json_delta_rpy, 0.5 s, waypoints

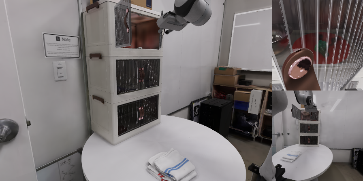R 604 -140 673, 83 -2 -56, -2 -100 0, 50. Camera 42 605 532, 71 -66 -23, -68 -73 -1

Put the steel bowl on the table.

{"arm": {"position": {"x": -85.7, "y": -147.1, "z": 0.9}, "rotation": {"roll": 0.1, "pitch": 3.5, "yaw": -10.9}}}
